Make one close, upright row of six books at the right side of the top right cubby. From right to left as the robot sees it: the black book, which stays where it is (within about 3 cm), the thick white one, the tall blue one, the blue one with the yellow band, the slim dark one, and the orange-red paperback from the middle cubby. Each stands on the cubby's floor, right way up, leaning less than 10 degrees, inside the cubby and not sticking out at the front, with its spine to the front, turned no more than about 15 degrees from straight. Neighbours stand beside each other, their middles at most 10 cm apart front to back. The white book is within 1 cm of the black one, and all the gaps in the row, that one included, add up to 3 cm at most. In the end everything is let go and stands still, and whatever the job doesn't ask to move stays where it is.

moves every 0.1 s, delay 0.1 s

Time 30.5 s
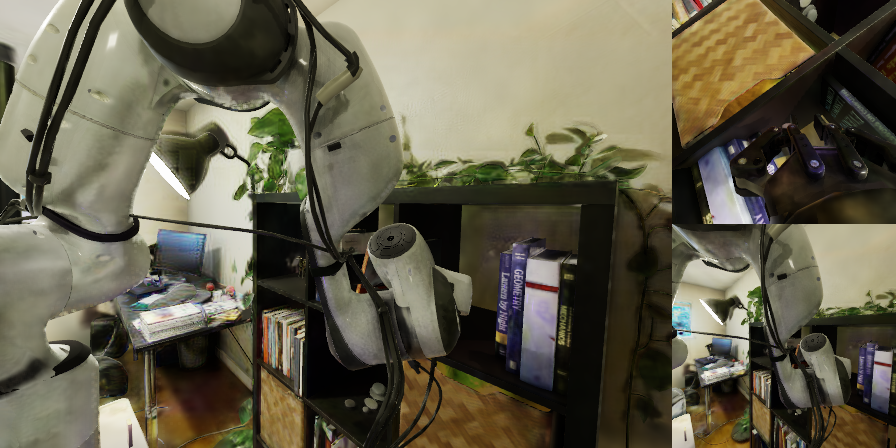C504 R556567403543563564462448576030e471461322

R494504504497488493500
R487507509493475485500
R486511510493471483500
R488511510493472482500e518521485
R486509511493472482500e516520485
R486509510493472483500
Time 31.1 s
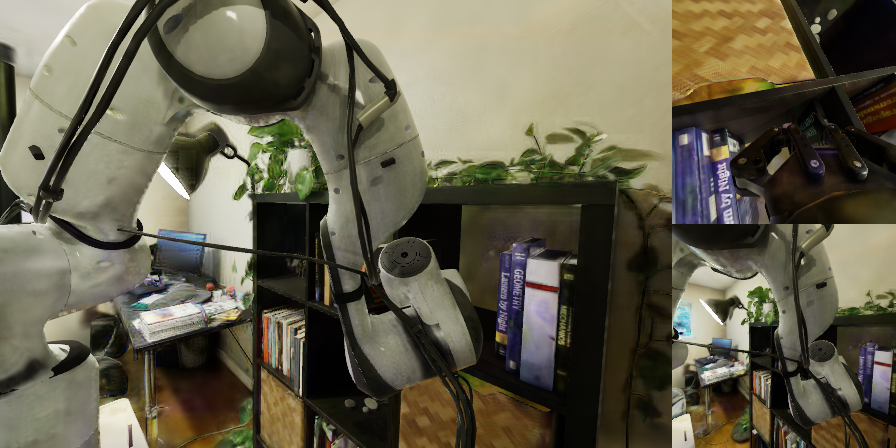C504 R549571408530561573420474554030e476468320

R489510510493472484500
R491509515493473484500e517523498
R499510519497484491500
R504510520499494498500
R504510522500497501500
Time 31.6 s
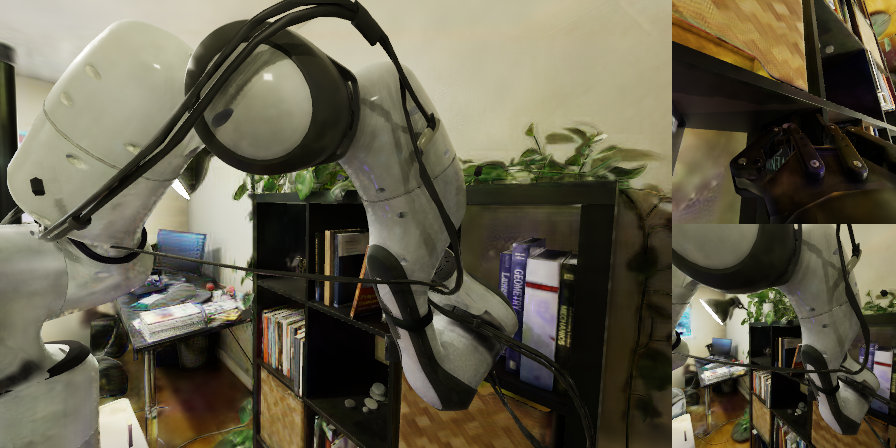C504 R544576415514563576402500518030e483477318

R507507520500497501500e511518512
R512502511
R510502508
R509501508
R509500510
